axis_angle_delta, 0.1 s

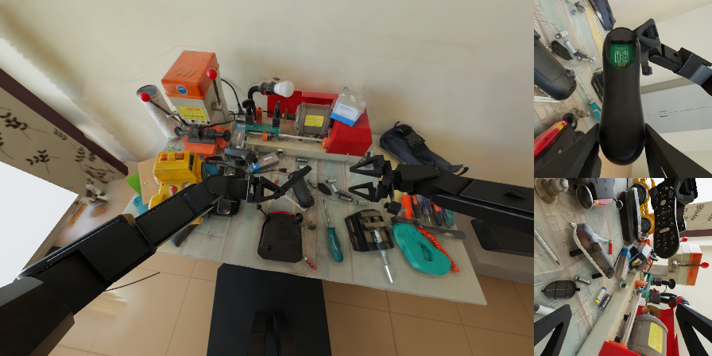R 468 -244 140, 18 92 -36, 18 33 93, 99. L 415 -13 160, -2 -99 -17, -31 -15 94, 42. Base. Camera 216 25 594, 49 -1 -87, 0 -100 1

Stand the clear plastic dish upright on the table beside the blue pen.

right position: 0.9 -2.9 -0.3; rotation: -0.86 0.42 -0.28 8.0; gripper: 10.0
left position: 0.3 2.2 0.2; rotation: 0.39 -0.83 -0.40 8.0; gripper: 3.1
base: 0.0 0.0 0.0
